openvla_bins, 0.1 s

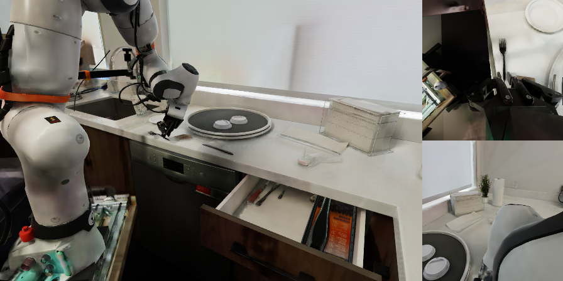R -204 -28 1090, -38 67 63, 65 -29 70, 23. Camera 432, 0 -92 -39

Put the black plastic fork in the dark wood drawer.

128 128 128 128 128 128 67
